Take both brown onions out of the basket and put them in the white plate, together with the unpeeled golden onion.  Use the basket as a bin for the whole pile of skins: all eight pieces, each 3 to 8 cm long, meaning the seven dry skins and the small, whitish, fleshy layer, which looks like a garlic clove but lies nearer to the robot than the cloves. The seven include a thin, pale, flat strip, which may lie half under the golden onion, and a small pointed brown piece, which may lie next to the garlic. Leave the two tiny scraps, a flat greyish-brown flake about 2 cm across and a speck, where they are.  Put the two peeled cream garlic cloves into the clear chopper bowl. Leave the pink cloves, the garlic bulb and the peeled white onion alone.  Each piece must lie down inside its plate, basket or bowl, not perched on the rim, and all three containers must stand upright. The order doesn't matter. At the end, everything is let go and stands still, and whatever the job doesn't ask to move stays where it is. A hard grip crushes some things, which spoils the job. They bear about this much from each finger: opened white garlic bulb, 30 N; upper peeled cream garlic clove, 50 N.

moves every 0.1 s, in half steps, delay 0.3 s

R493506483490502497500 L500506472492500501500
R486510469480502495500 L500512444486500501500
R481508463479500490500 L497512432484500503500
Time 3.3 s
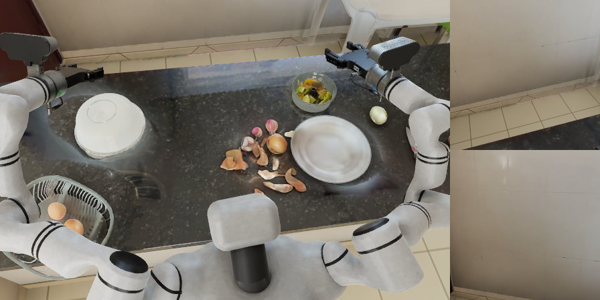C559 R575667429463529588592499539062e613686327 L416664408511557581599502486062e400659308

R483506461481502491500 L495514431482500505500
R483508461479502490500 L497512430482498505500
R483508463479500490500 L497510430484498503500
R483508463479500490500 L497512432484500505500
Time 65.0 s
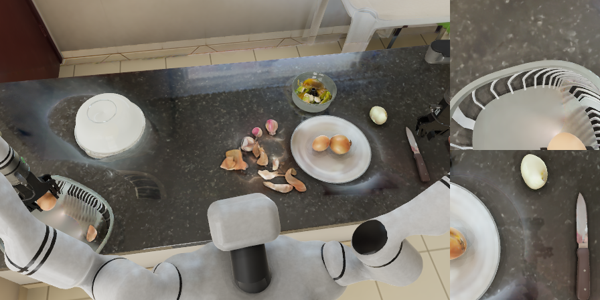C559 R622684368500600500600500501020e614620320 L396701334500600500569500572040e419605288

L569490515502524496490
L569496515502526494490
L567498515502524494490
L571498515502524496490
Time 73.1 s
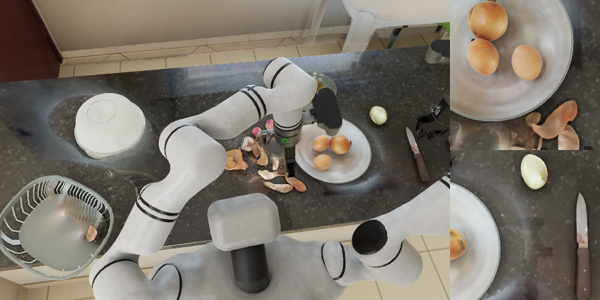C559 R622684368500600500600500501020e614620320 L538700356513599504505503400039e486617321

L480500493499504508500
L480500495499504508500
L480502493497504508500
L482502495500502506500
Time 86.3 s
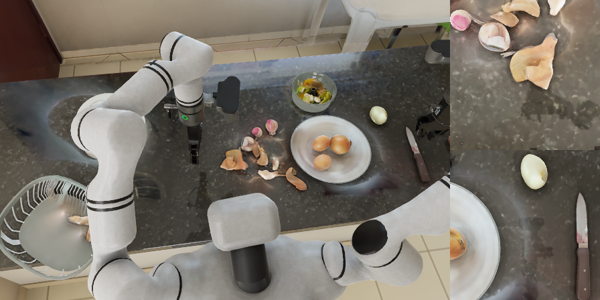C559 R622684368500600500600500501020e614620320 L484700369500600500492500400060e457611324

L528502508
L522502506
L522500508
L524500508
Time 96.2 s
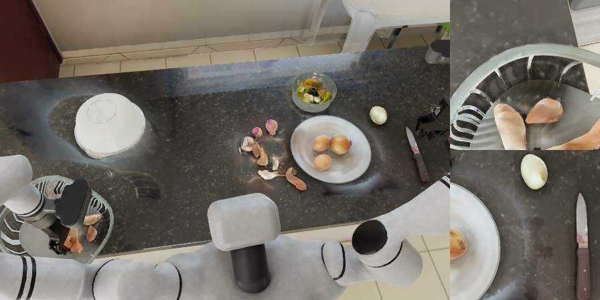C559 R622684368500600500600500501020e614620320 L406719317500600500491500400059e412610270

L539428517504478498500
L555460520502482498500
L561484522502484498500
L569498521500486498464
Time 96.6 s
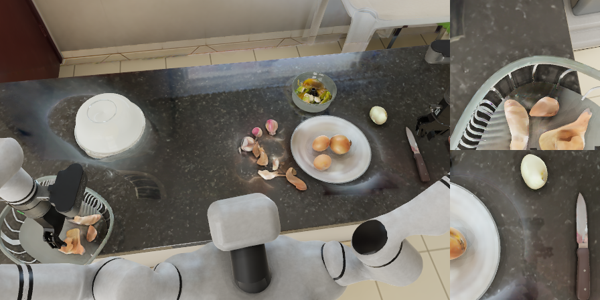C559 R622684368500600500600500501020e614620320 L410703319500600501500501400060e411611267

L567500523500484498464
L567502523500486498475
L567502523502486500493
L567502523502486500500
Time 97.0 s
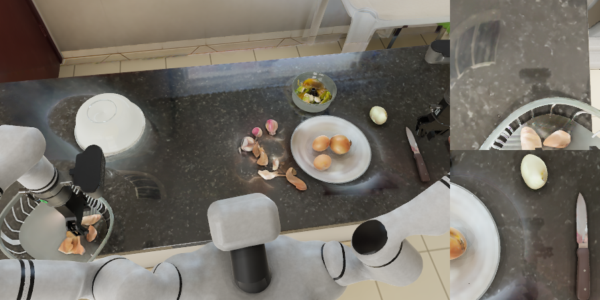C559 R622684368500600500600500501020e614620320 L424701324502600502516502401029e412610272

L567500523500486498500
L567500523500484498500
L567502523500484498500
L567502523500486498500
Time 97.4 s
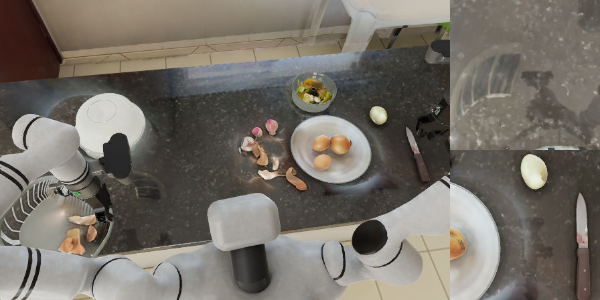C559 R622684368500600500600500501020e614620320 L436701328503600503528502404025e414607278

L567502523500486500500
L567502523500486500500
L566502525500486498500
L566500525500484498500e552478536
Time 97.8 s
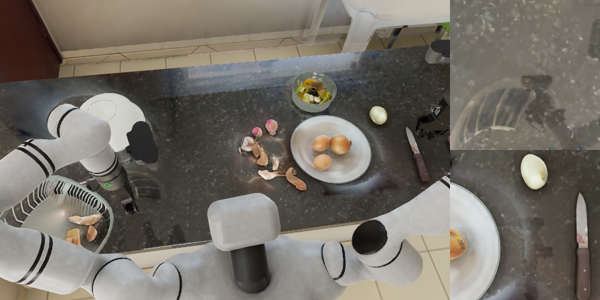C559 R622684368500600500600500501020e614620320 L449701333504600504541502409025e420604286

L568500525502484498500e556478534
L568500525502484500500
L566502525500484500500
L566502525500486500500
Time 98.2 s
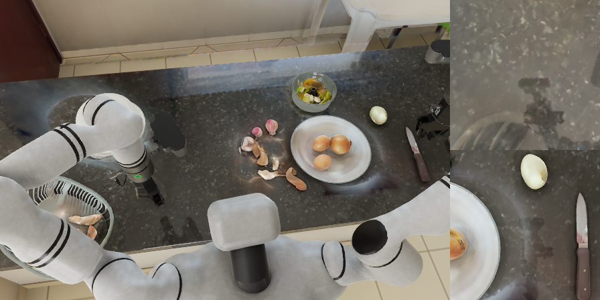C559 R622684368500600500600500501020e614620320 L465701339505600505554502416025e430600295

L566502525502484498500
L567502523502484498500
L567502523500484498500
L568502525500484498500
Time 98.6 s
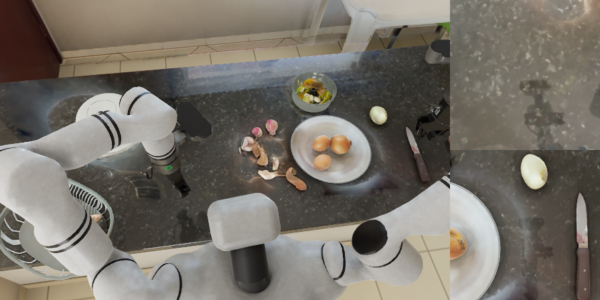C559 R622684368500600500600500501020e614620320 L477701343505600506563501423025e439598300

L566502525500484498500
L569502523500484498500
L567502523500484498500
L567502523500484498500
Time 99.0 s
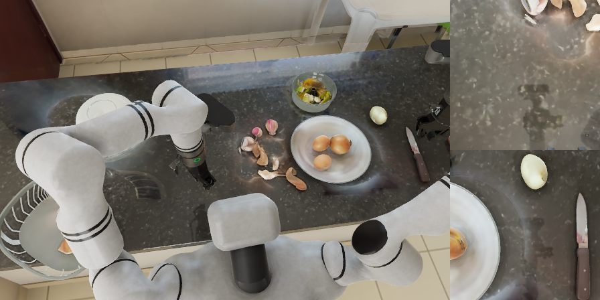C559 R622684368500600500600500501020e614620320 L492701348507599507574500433025e451598306

L565502523500482498500
L567504523500482498500
L567504523500484500500
L567504523500484500500
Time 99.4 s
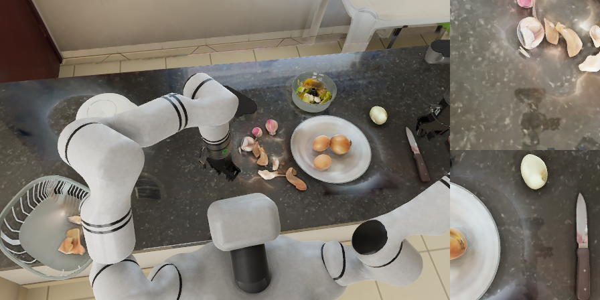C559 R622684368500600500600500501020e614620320 L504700353508599509582498443025e461600310

L567504523500484498500
L561504520500486498500
L551504516500488498500
L541504513500490500500
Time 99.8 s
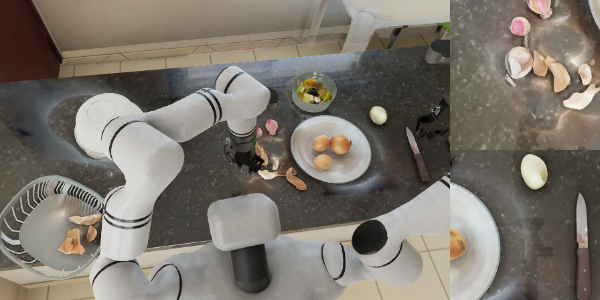C559 R622684368500600500600500501020e614620320 L517700358508599510589497454025e473604313

L524502508
L520502505500496500500
L518502505498494498500
L520502507500494498500
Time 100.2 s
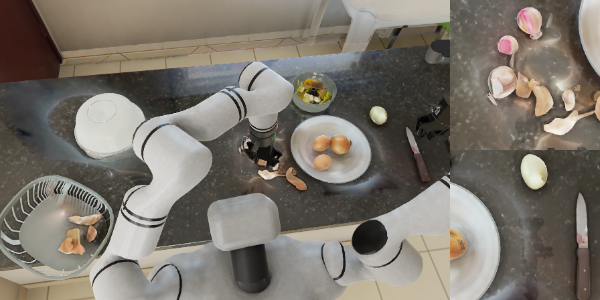C559 R622684368500600500600500501020e614620320 L526701361509599511592496460025e480608315

L516502507
L514502505500496500500
L514502505
L512502505500496500500
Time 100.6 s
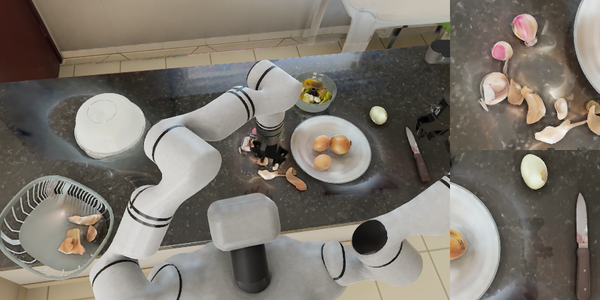C559 R622684368500600500600500501020e614620320 L529701362509599511593495464025e483611316

L512502505
L506502502
hold
hold
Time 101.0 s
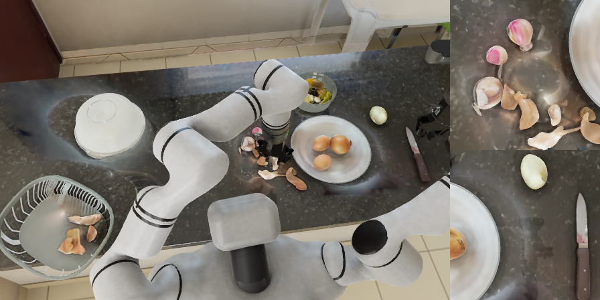C559 R622684368500600500600500501020e614620320 L532701363509599511594495466025e485613316

hold
L505510518498486500500
L512520533496474498500
L512538533496472498500
L510546525494474500500
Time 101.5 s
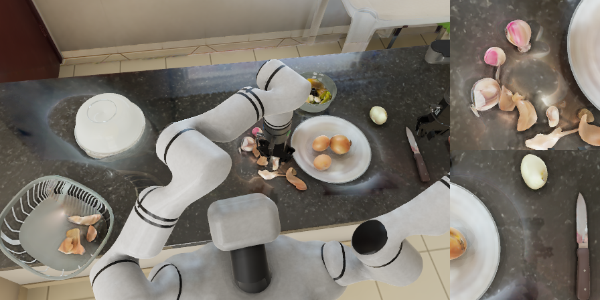C559 R622684368500600500600500501020e614620320 L533701365509599511596494472025e488617318

L507554515496486500500
L505562508
L502554502
L500544504
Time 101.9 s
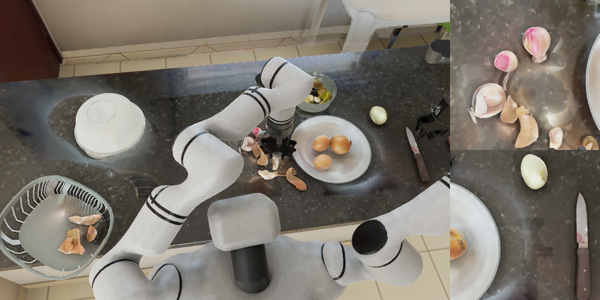C559 R622684368500600500600500501020e614620320 L536709370509599510599492486025e491624322

L498532504
L498524504
L500516504
L498512502
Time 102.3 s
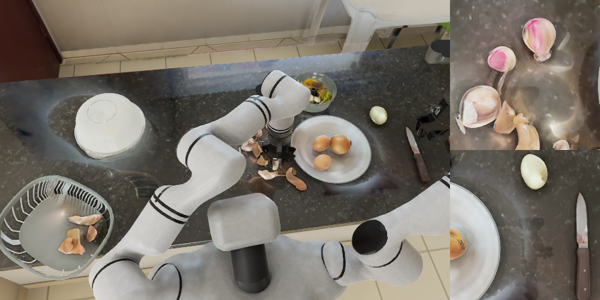C559 R622684368500600500600500501020e614620320 L536718370509599510599492486025e492627323

L498508504502498502494
L496504502500498502494
L498502502500500500476
L500502502500502500479
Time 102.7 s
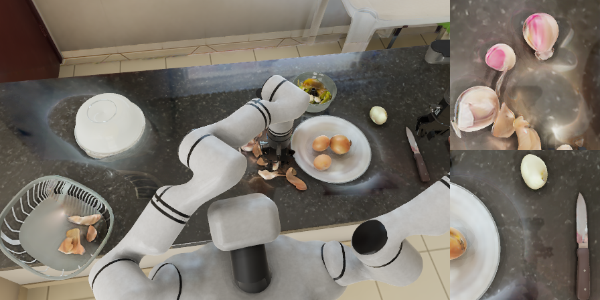C559 R622684368500600500600500501020e614620320 L536720370509599510599492487023e493628324

L500502502500502500487
L500502500500500500487
L498486500500500500487
L498472500
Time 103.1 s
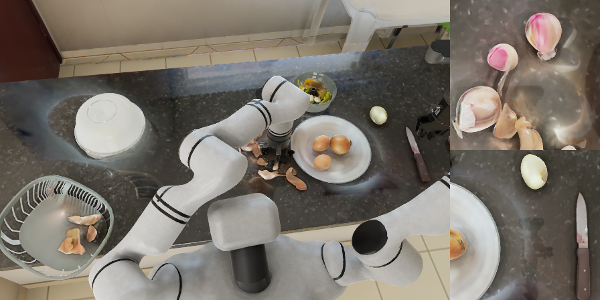C559 R622684368500600500600500501020e614620320 L536720370509599510599493487013e493629324

L502428502504500498490
L504394502506500494490
L506422504506500494490
L502470504
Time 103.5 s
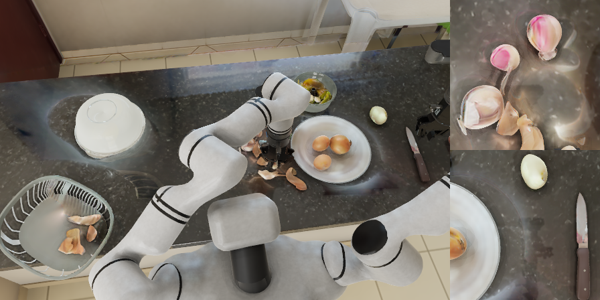C559 R622684368500600500600500501020e614620320 L535715370508599509599493487013e492627323

hold
hold
hold
hold
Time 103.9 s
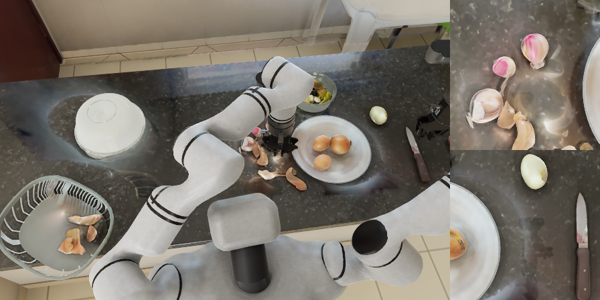C559 R622684368500600500600500501020e614620320 L536706370510599512599491487013e490621321

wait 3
L476484494
L453470489
L435468489500500500490
L431478489498500500490
L425490487
L427496487498498502490
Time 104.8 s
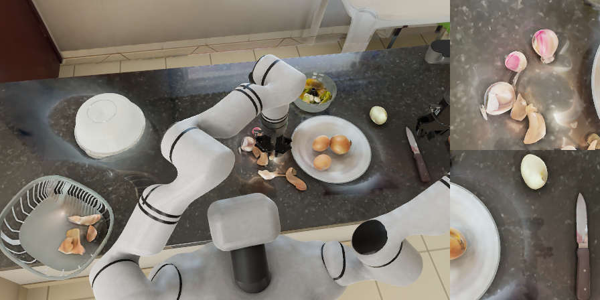C559 R622684368500600500600500501020e614620320 L529702368510599512599491486013e484615319

L425496487
L427496487
L425498487500498502490
L427498487
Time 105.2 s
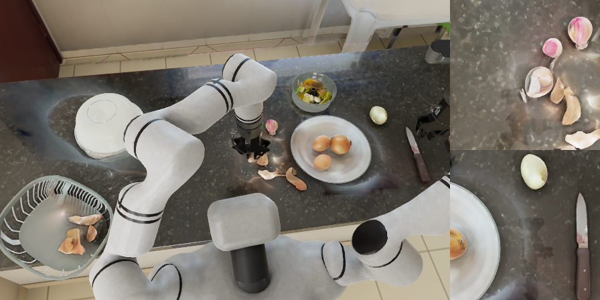C559 R622684368500600500600500501020e614620320 L515701365509599510599493486013e474607316

L427498485498498500490
L427498485
L427498487498498502490
L427498487
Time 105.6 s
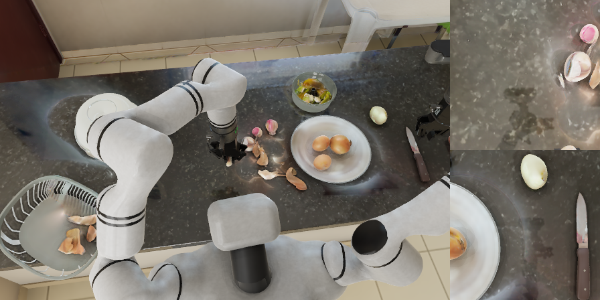C559 R622684368500600500600500501020e614620320 L500701362508599509599494486013e463602312

L427500485498498502490
L427500483
L427498485498498500490
L427498485
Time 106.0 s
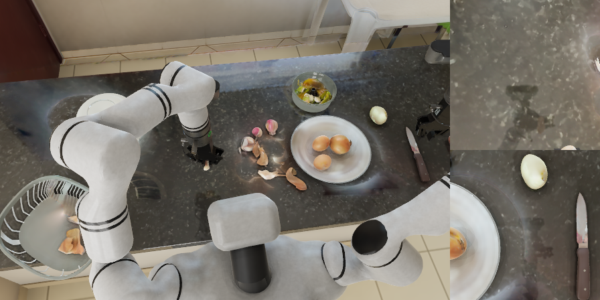C559 R622684368500600500600500501020e614620320 L484701358506599508599495486013e452599308

L427500485496496502490
L427500483
L427500483
L425500481
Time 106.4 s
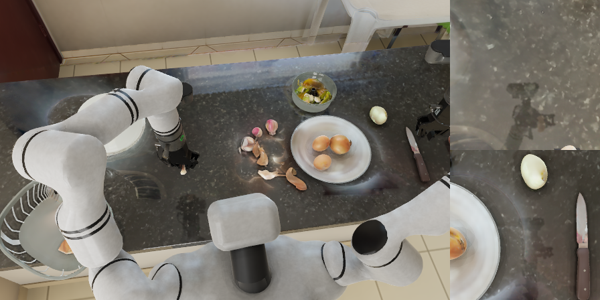C559 R622684368500600500600500501020e614620320 L470700355505600507599496486013e443599304

L427500483498498500490
L427500483496498502490
L427502481
L427500483
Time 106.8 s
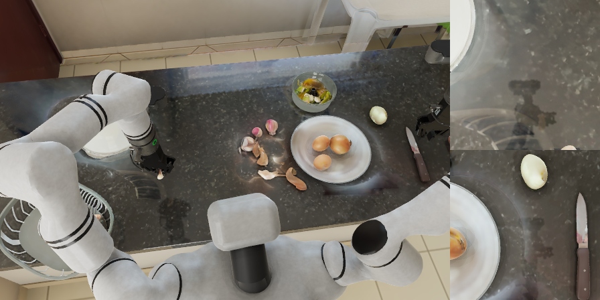C559 R622684368500600500600500501020e614620320 L455700352505600505599496486013e434599300

L427500481498498502490
L427500483
L427500483
L425500483498496500490
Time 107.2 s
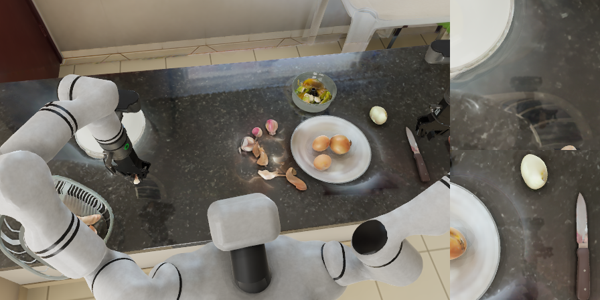C559 R622684368500600500600500501020e614620320 L443700349503600504599497486013e428601296

L427500483
L427502483498496502490
L427502481
L425500481496496502490
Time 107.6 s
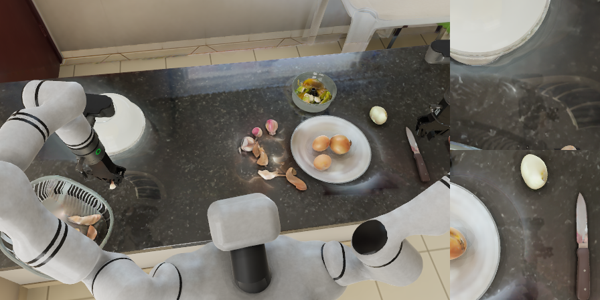C559 R622684368500600500600500501020e614620320 L429700346503600503599498485013e423603292

L425500481
L425502481
L429514481498496502490
L433526481
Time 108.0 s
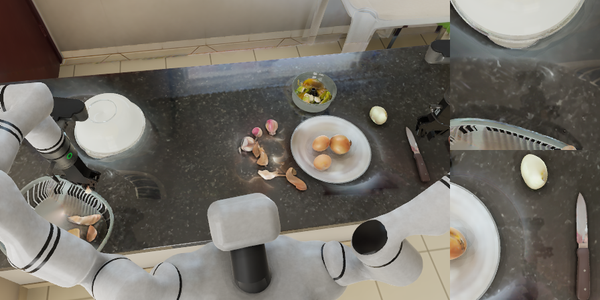C559 R622684368500600500600500501020e614620320 L414700343502600502599499486013e420604290

L455542487496498502490
L473548490
L486546493
L492526493
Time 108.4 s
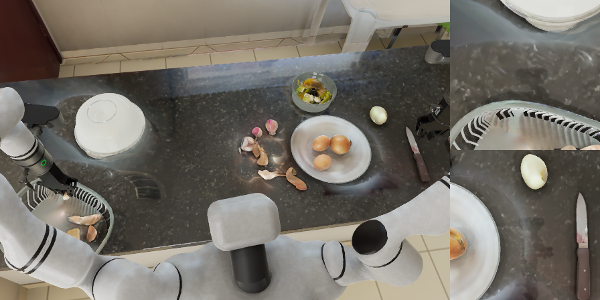C559 R622684368500600500600500501020e614620320 L402705340500600501599500487013e417606290

L498522494
L500524498
L500526496
L498522496
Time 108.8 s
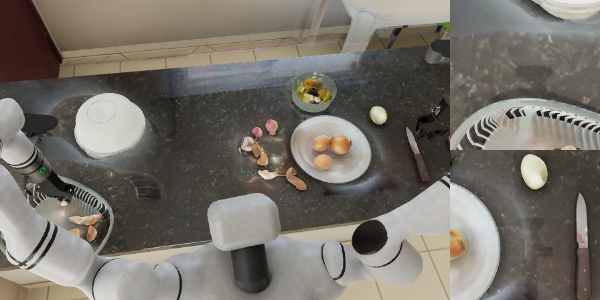C559 R622684368500600500600500501020e614620320 L400711340500600501599500487013e417607293

L498518494
L498518496
L500518496
L500516496
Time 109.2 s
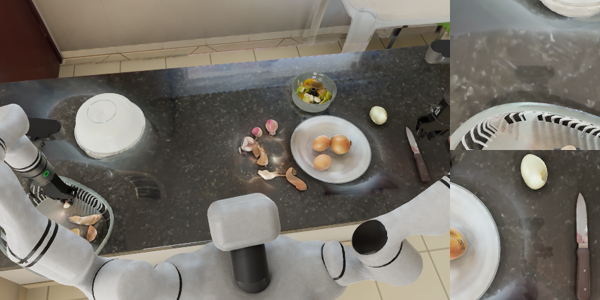C559 R622684368500600500600500501020e614620320 L400715340500600501599500487013e417608294

L500510496
L500504496
L500502496
hold
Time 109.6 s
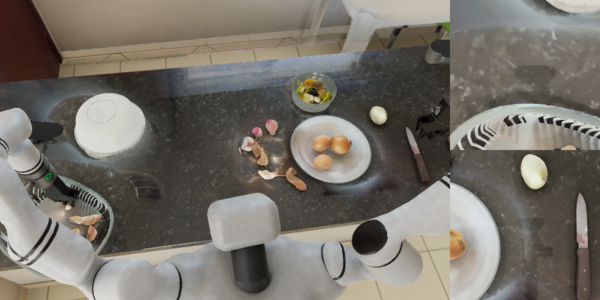C559 R622684368500600500600500501020e614620320 L400717340500600500599500487013e416608295

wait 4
L500500500500500500514
L500500500500500500513
L502456500500498500511
L504412500
L523408514
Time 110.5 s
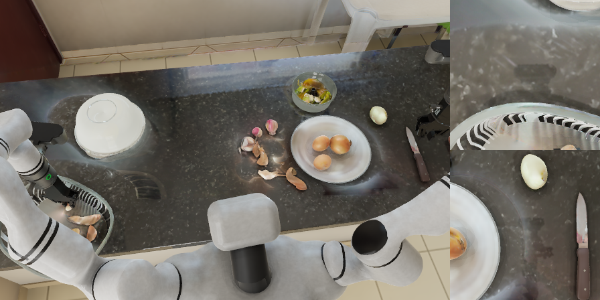C559 R622684368500600500600500501020e614620320 L400718339500600500599500487023e417608294

L545430517
L565462519504502500500
L569484519
L571494517504502498518
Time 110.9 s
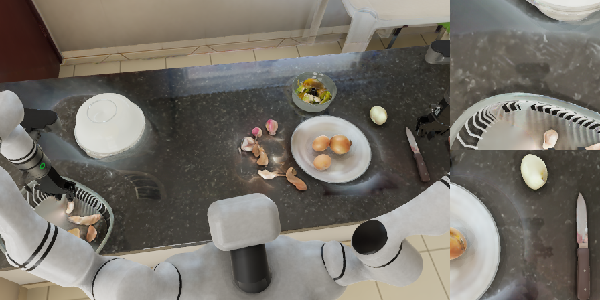C559 R622684368500600500600500501020e614620320 L405703340500600499599500489025e418606291

L571496519504500500518
L571498517502500500512
L573498517
L571498515
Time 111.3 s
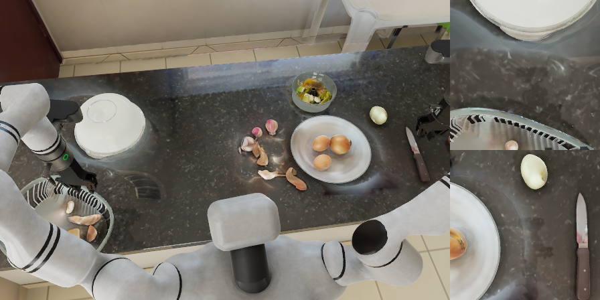C559 R622684368500600500600500501020e614620320 L419701343501600501600500491040e421604291

L571498517502502500500
L571500517
L573500515502500500500
L571500515
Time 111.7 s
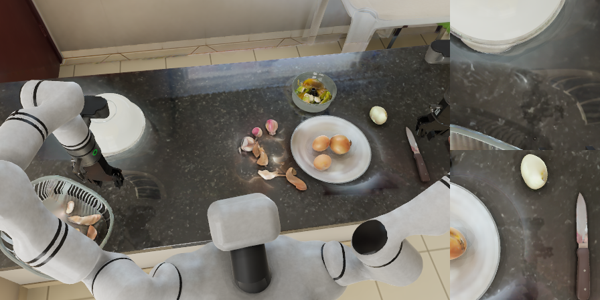C559 R622684368500600500600500501020e614620320 L433701346501600502600499492042e426602293

L571498515
L571498515502502500500
L571500517
L571500517502500498500
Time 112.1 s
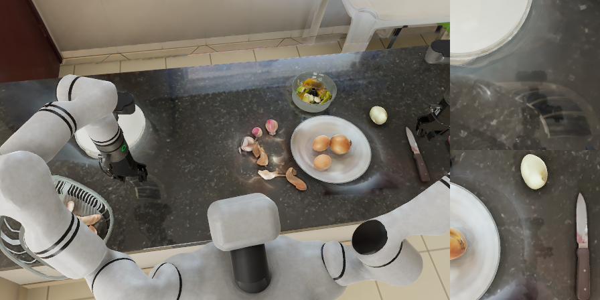C559 R622684368500600500600500501020e614620320 L447701348501600502600499493042e432600298

L571500517
L571498517
L573498517502500500500
L573500515
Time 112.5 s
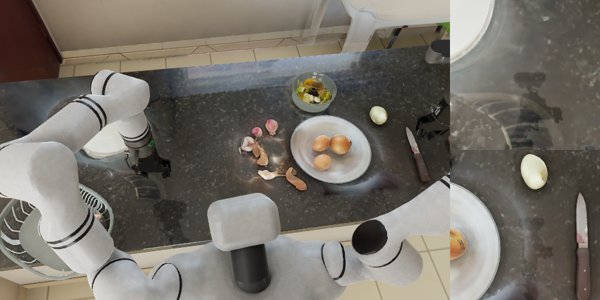C559 R622684368500600500600500501020e614620320 L463701352502600503600498494042e441598303

L573500515
L571500517502500500500
L571500515
L571500513502500500500
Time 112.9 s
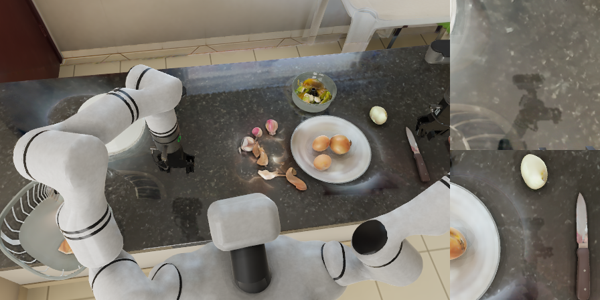C559 R622684368500600500600500501020e614620320 L477700355502600504600498496042e450599307

L571500513
L571500515502500500500
L573502515
L573502513
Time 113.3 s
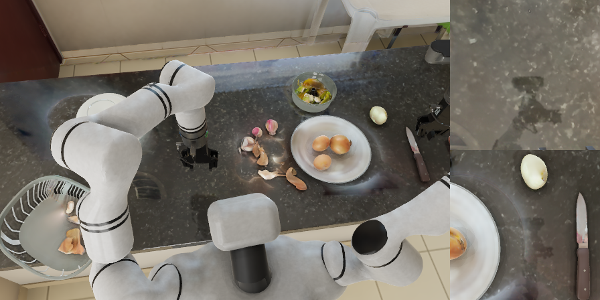C559 R622684368500600500600500501020e614620320 L491700358503600506600498497042e460601311

L571502513502500500500
L571500513
L573500511502500500500
L546502507
